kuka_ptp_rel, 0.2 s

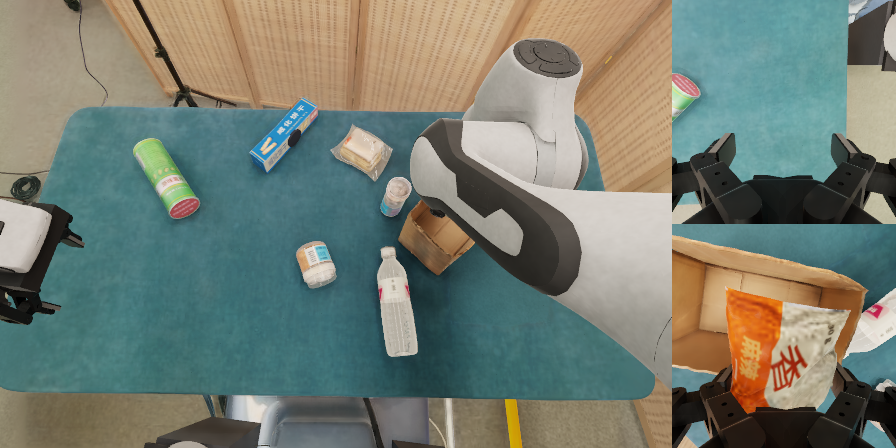R joints -3 8 10 -123 1 131 78, 551 -176 193, 0 4 -100, -89 45 2, 77. L joints 9 -39 13 -152 10 113 60, 310 391 296, -2 1 -100, -100 -1 2, 85. Camera 228 -4 817, 36 4 -93, 11 -99 0

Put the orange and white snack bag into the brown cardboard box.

R: PTP_REL {A1 -0.43, A2 1.01, A3 -0.70, A4 1.29, A5 0.20, A6 -0.20, A7 0.12}
R: GRIP(77.0)
